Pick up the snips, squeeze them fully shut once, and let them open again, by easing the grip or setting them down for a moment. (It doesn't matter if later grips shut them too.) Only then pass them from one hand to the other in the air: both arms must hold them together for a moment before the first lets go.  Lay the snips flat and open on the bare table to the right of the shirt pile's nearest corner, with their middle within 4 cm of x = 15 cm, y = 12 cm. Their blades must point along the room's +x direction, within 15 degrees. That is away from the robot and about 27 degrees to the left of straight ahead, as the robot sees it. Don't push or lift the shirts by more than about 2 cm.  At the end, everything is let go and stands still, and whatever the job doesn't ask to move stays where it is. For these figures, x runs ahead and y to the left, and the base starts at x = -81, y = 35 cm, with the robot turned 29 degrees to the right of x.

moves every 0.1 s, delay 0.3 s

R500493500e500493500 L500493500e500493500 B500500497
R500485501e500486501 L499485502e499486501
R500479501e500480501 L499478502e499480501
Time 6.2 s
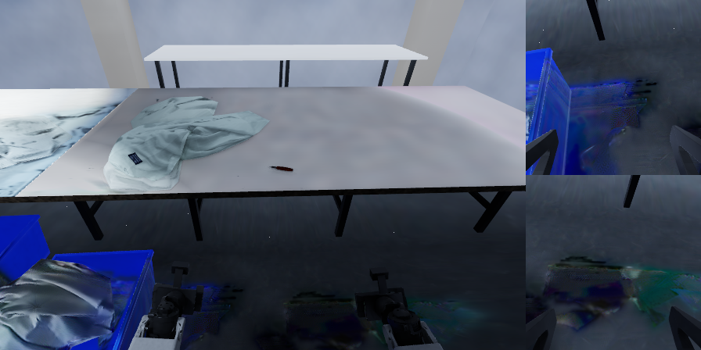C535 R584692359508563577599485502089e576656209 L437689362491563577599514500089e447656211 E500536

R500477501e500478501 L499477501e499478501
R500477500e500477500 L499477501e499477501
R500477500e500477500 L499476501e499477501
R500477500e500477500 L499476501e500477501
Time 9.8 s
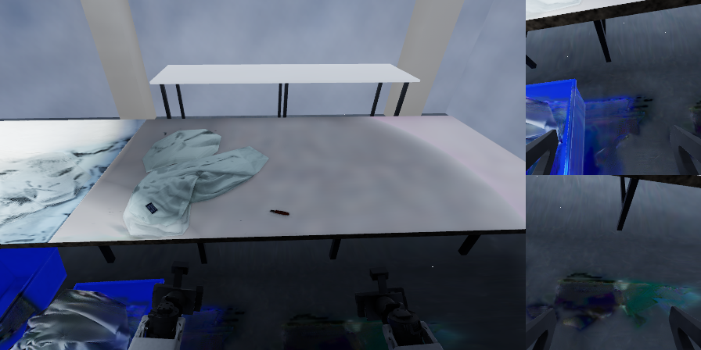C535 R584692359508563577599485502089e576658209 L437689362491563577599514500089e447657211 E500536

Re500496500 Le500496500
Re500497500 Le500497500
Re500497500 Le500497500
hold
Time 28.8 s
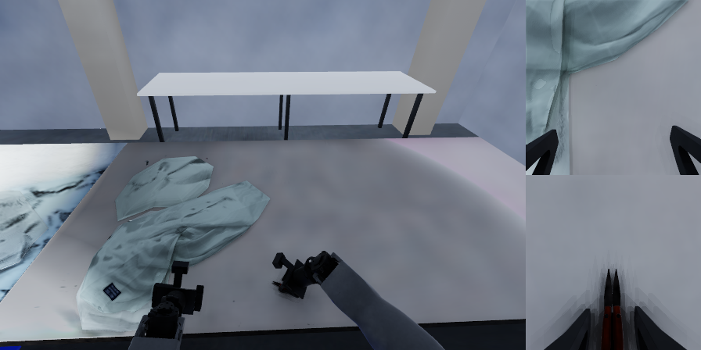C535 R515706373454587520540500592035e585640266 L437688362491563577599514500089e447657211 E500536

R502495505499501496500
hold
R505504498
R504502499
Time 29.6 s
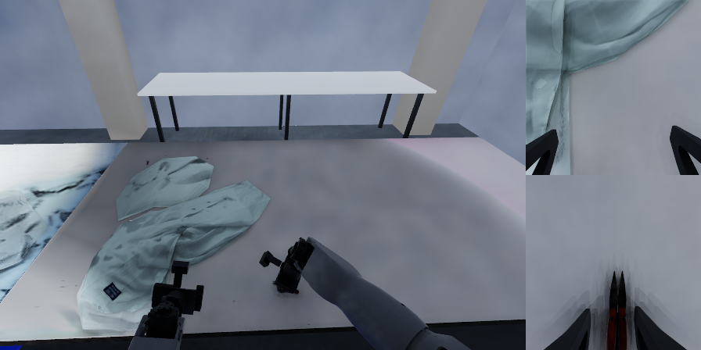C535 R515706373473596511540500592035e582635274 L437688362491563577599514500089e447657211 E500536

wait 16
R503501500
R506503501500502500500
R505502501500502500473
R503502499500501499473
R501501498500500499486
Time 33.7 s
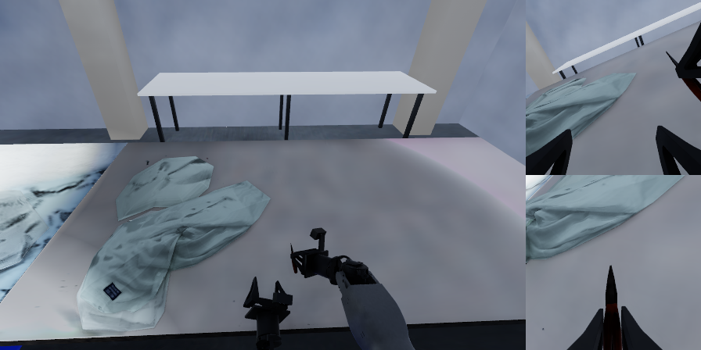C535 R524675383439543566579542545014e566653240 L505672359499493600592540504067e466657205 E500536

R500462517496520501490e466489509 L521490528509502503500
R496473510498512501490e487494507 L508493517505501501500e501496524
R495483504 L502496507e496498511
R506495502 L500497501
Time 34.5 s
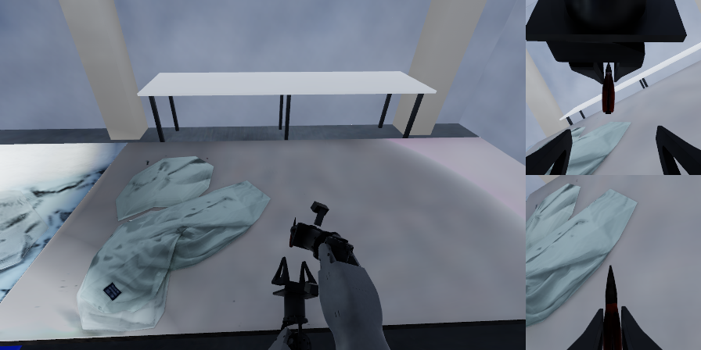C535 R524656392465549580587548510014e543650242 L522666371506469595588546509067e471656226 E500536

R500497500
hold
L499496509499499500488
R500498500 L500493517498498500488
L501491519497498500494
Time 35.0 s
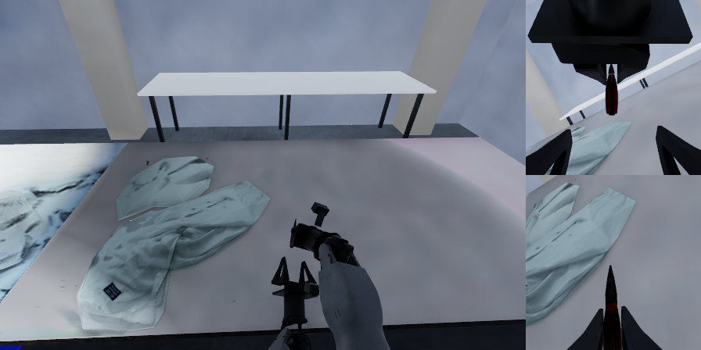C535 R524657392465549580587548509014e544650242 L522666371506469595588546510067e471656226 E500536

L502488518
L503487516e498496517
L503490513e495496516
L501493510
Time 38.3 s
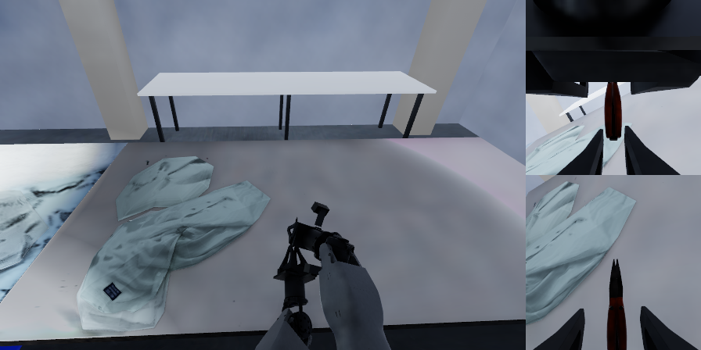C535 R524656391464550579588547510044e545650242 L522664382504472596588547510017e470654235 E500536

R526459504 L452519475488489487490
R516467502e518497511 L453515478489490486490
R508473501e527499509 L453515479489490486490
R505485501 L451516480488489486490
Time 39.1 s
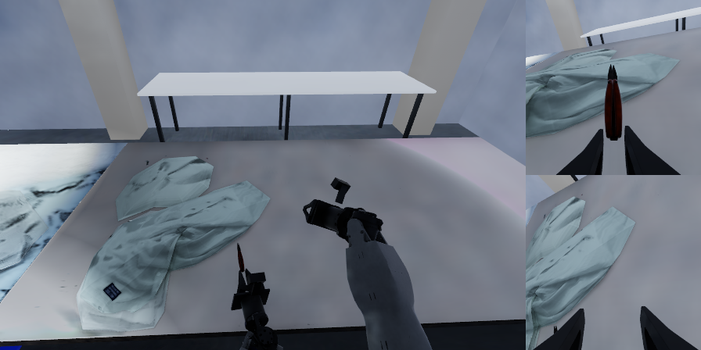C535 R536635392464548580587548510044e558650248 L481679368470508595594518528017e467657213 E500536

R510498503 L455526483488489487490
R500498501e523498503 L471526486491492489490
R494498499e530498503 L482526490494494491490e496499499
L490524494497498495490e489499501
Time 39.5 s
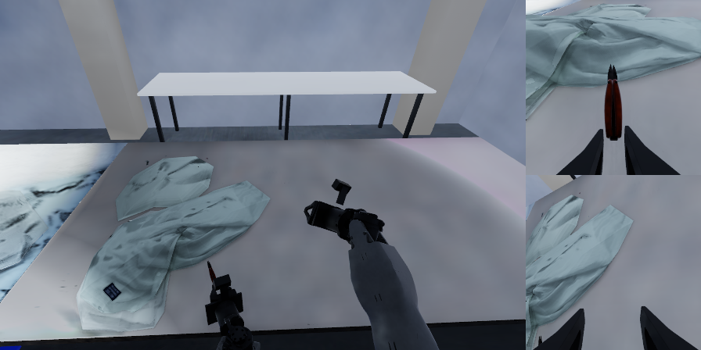C535 R538636392466550580588547509044e564650249 L457689360457533584590505544017e466657208 E500536

R511499502500503498500 L490521497
R497499499e525496503 L491515499
R492499498e531495504 L496513499
L500510500
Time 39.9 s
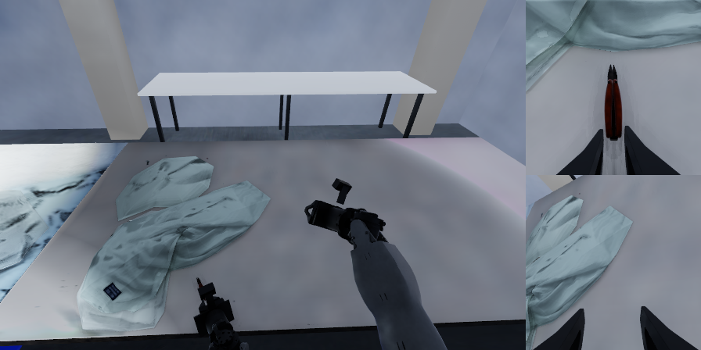C535 R538636392466550580588546509044e570650249 L453699357457541580588500547017e466657207 E500536

R513498503 L500508500e492499503
Re525494503 L501506500e491499503
R492501497e530493504 L498503501
L498502502499500500522
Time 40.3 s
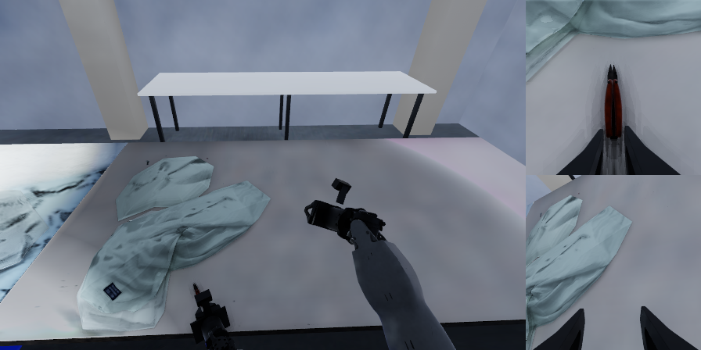C535 R538636392467550580589546508044e576649250 L452705356457542580588500548017e464658207 E500536

R510498503 L499502500499500500522
L499501500500500500516
R493501498
R497500499
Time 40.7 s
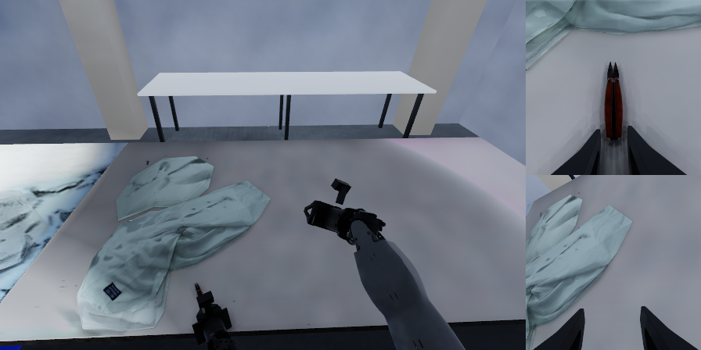C535 R537636392466549580588546509044e581648251 L453706356457541580588500547028e462658208 E500536

hold
hold
L500488498498500500500
L501477497497500499500
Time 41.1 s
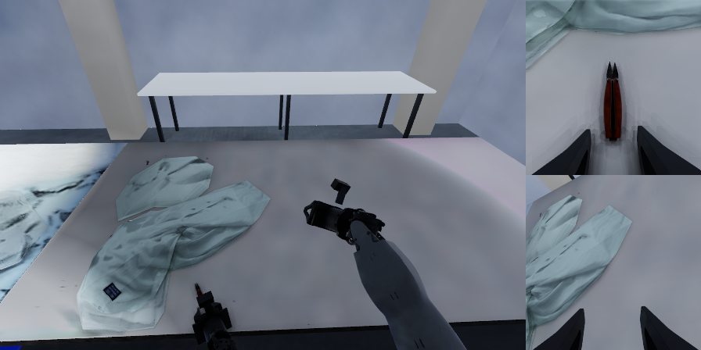C535 R535636392465549579588547510044e582648251 L453706356457541580588500547037e462658208 E500536

Re516495502 L503463494497500498500
Re521493503 L507456491497500497500
R503498501 L510459483496500497500
R505498501 L513462479496500497500
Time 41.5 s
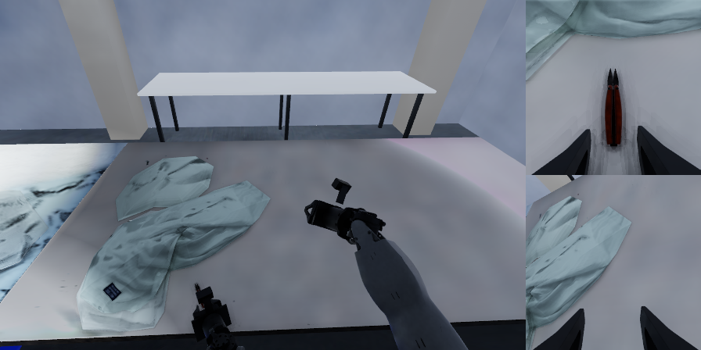C535 R535636392465549580588547509044e583648252 L452700357457544579588501547037e462658207 E500536

R497500499e513495502 L510476486
R494501498e513495502 L505491494
L502499499
R507497502 L502499499
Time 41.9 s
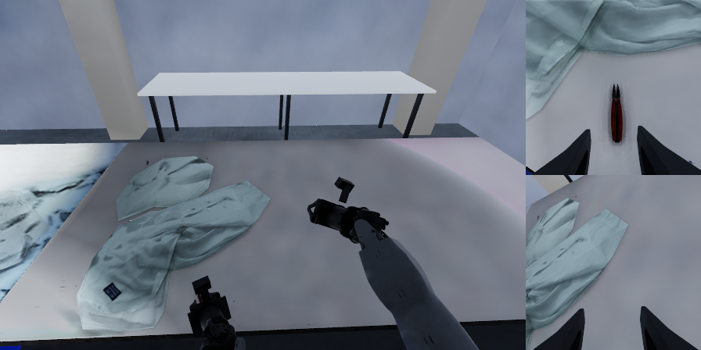C535 R537635392466549580588546509044e588647253 L454685351458549576588501548037e464657203 E500536

L502498499
R497500499 L502498499
R497500499 L502498499
hold
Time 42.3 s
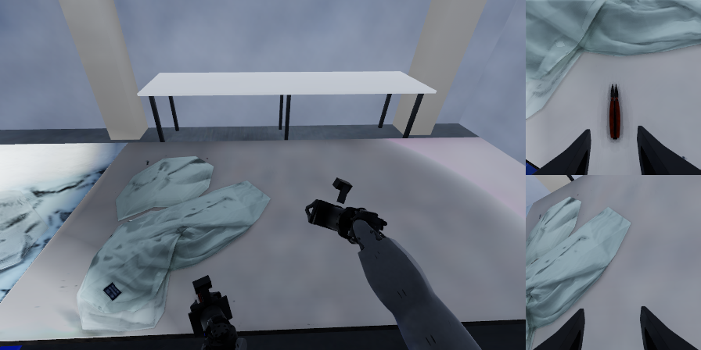C535 R536635392465549580588547509044e590646253 L455684351458550576588501548037e465657202 E500536

L501498500
L500498500
L500498500
L500498500
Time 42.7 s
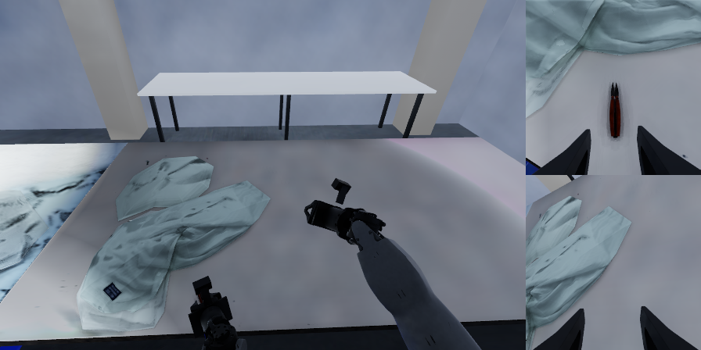C535 R535636392465549580588547510044e590646253 L455685350458550576588501548037e465657201 E500536

hold
hold
hold
hold
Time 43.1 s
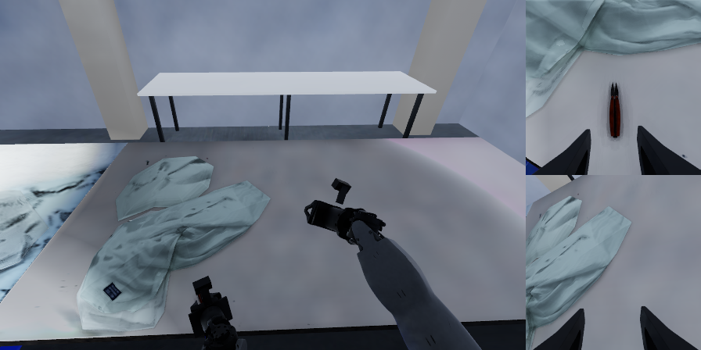C535 R535636392465549580588547510044e590646253 L455684350458550576588501548037e465657201 E500536

hold
hold
hold
hold
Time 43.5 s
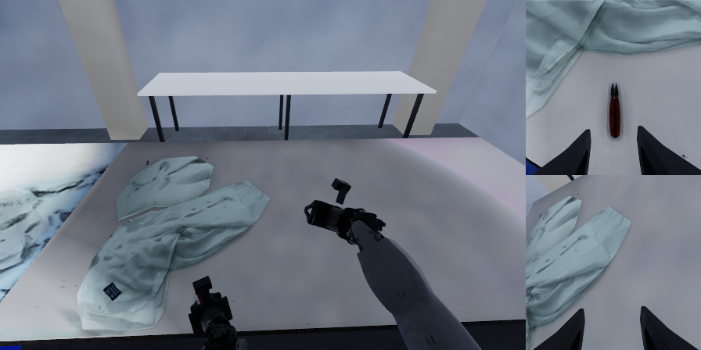C535 R535636392465549580588547510044e590646253 L455684350458550576588501548037e465657201 E500536

hold
hold
hold
hold
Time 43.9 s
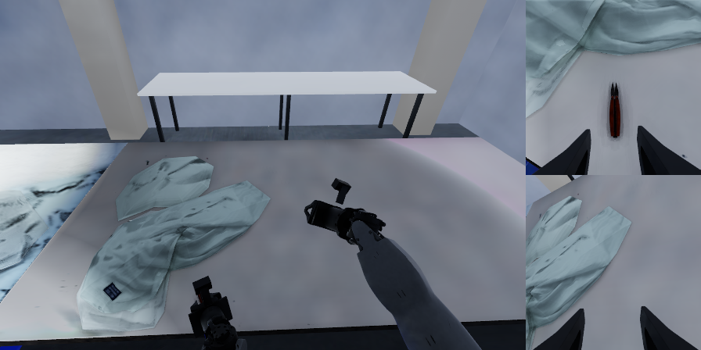C535 R535636392465549580588547510044e590646253 L455684350458550576588501548037e465657201 E500536

done
